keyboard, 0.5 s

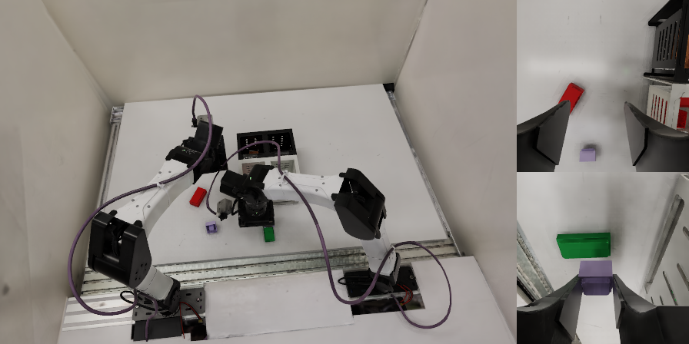R 7 902 389, -5 100 2, -8 -2 100, 31. L -168 802 533, -10 74 67, 99 0 16, 61. Camera 966, -2 85 53, 100 2 0

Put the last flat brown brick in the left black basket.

R> x11
